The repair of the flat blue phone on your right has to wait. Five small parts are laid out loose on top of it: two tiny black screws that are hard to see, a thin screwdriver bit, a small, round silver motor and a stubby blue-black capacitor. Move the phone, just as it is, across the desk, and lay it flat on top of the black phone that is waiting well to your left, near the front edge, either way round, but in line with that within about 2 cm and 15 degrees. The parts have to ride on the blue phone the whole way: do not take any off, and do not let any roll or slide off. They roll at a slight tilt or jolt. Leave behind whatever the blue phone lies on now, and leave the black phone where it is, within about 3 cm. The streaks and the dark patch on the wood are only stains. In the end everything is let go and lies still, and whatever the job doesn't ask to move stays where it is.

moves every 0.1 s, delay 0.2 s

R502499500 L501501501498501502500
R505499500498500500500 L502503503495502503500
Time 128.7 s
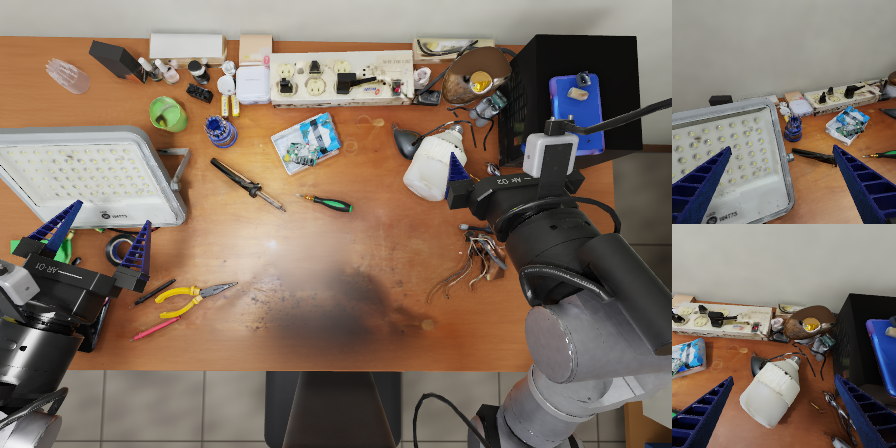C585 R557623287490558581599498513104e566618181 L423623263527526593596497473104e392577138

R512497501496501500500e528492514 L506505506491505506500
R516495503494501500500e538488519 L509508508487507510500
R522495504492500498500 L510509506485508512500
R527493506491501499500 L511511503484509512500
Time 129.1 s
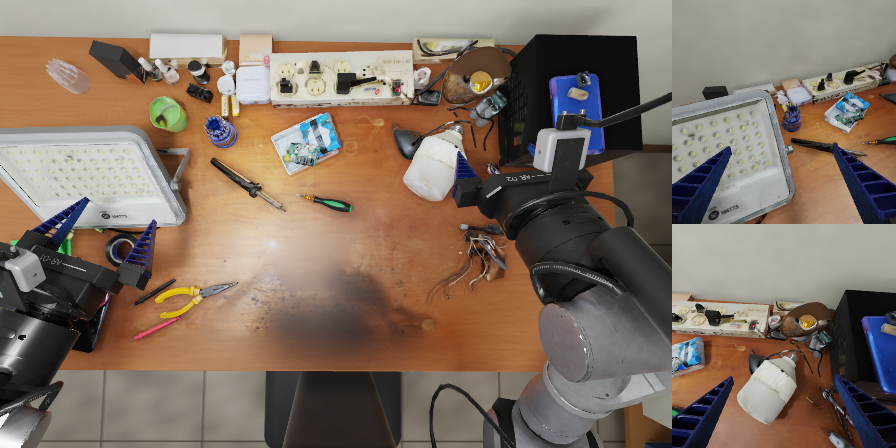C585 R560622287490561578599500512104e572616185 L424627264529539588595501469104e388574143

R534492508488502499500e534476534 L510513498483509512500
R539492509487503499500e539468535 L509513494483509513500
R542493510486503499500 L507513491483509513500
R540496511486502499500 L506512489483509512500
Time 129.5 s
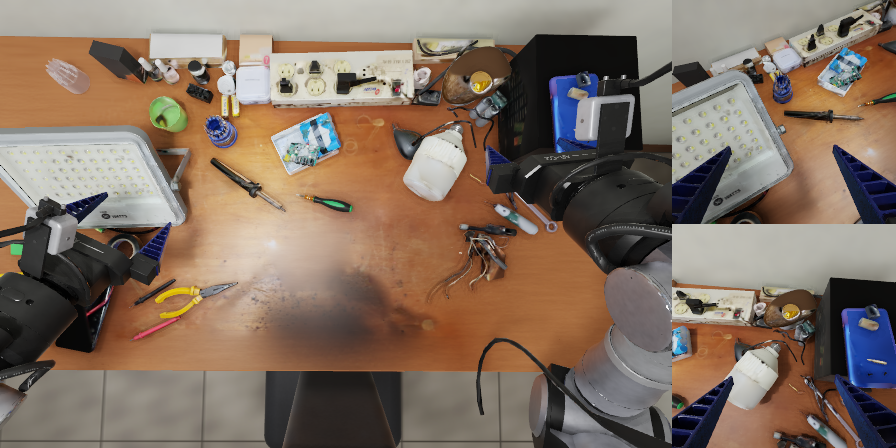C585 R574620289493575566599499511104e586606199 L428633263529567568589508455104e378562162

R538499514486502499500e527461528 L504512488483509513500
R537502515485502500500e527457525 L503512488483509513500
R536507517485502499500 L503510489483509513500
R533510520486503499500 L503510489483509512500
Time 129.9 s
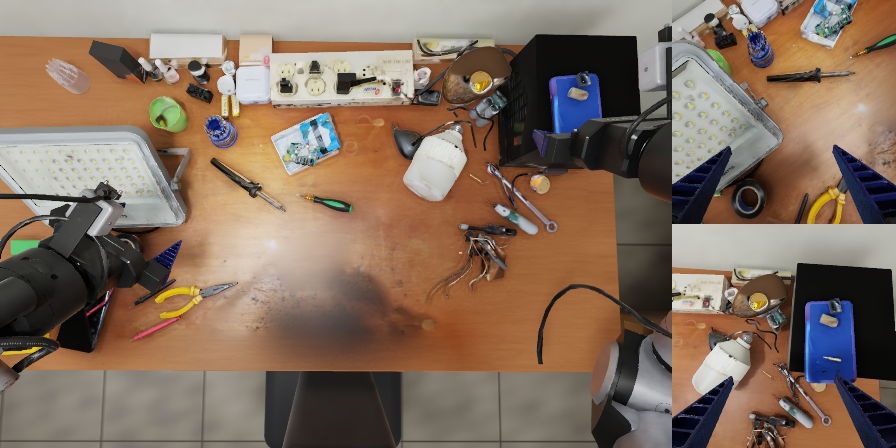C585 R588619294495586551600500509104e595594210 L430638258524585547582509443104e376554179

R525513519487503500500 L505509489483509512500
R520514518488502500500e495462529 L503509488483509512500
R513514515491501500500e493466525 L504508489485508511500
R512512511492502499500 L502508489485507511500
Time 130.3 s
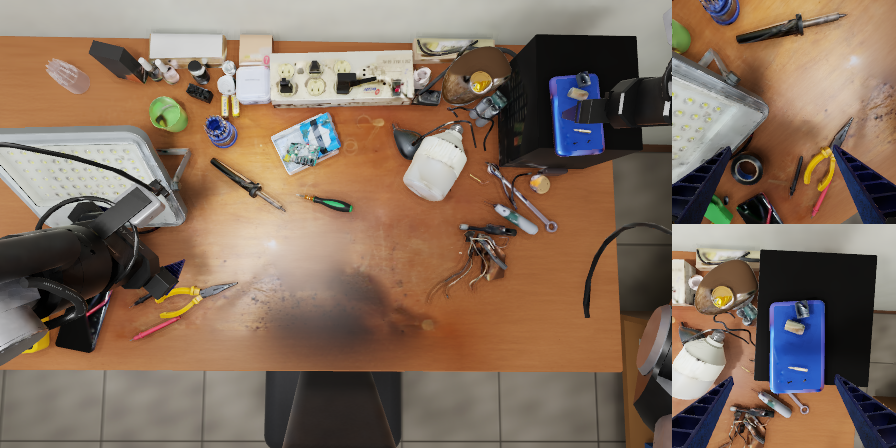C585 R599624302498594534600500506104e596579222 L431643252511597519572505431104e380563194

R505509507494501500500 L502505492489506507500
R501505506497501500500 L501503496494504505500
R501502503 L499502497497501503500
R499501501 Le501496503
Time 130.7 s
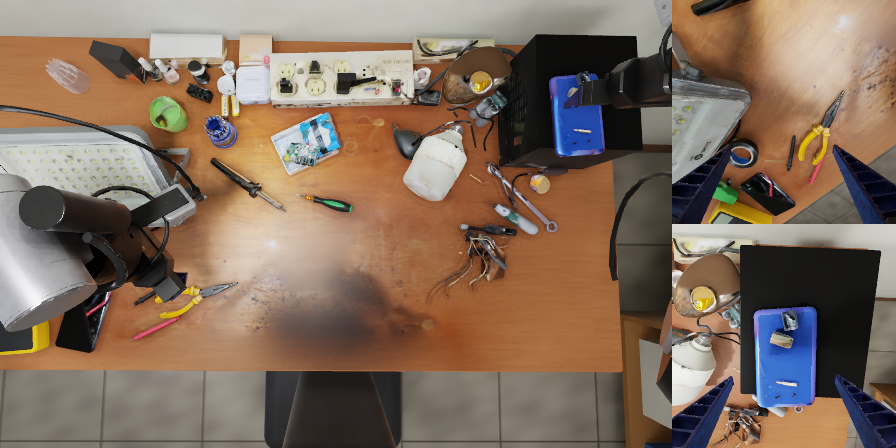C585 R603628306499597525600500505104e592569231 L432646248500600501565501424104e386570206

Le499494501
hold
hold
hold
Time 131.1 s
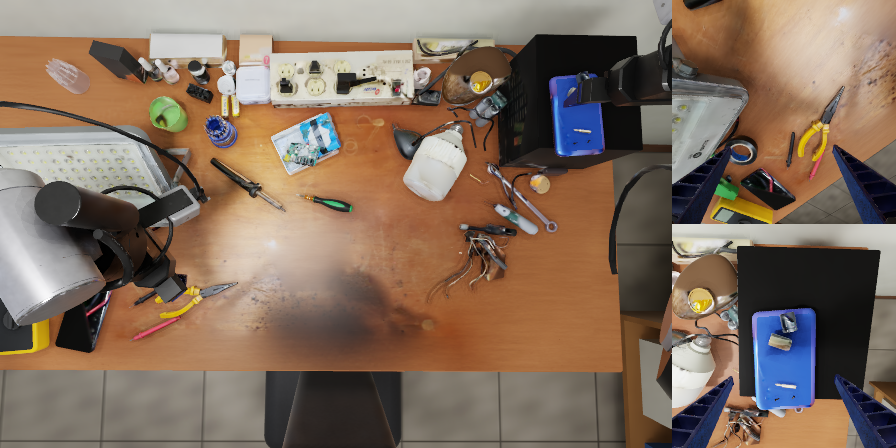C585 R603628307499597524600500504104e591568232 L432646247498600499564500423104e387570208

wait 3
R501504501
R501508502
R501517501
R501523501
R501523499
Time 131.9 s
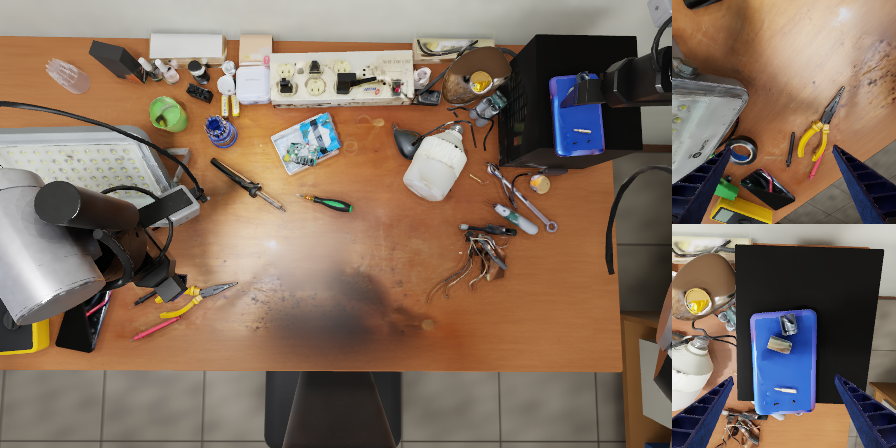C585 R603631308499597525600500505104e590569232 L432646247498600499564500424104e387570208

R501518498
R501511499500501500489
R501508499499501500489
R500503500500500500471
